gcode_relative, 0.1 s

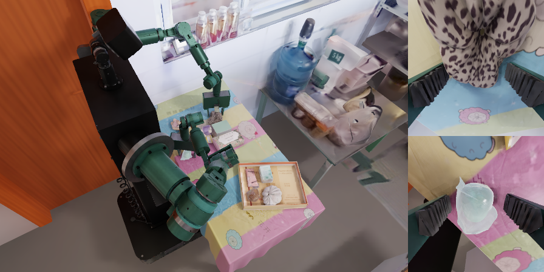R 193 54 23, 4 5 -100, 81 -59 0, 76. L 462 235 21, 0 1 -100, -94 34 0, 80. Camera -75 -649 1230, 27 52 -81, 89 -46 0

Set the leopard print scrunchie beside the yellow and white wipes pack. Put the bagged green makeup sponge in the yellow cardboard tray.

T1 G91 G1 X0.0 Y0.0 Z0.0 A0.0 B0.0 C0.0 S75.6
T2 G91 G1 X0.3 Y0.0 Z-0.3 A0.0 B0.0 C0.0 S80.0
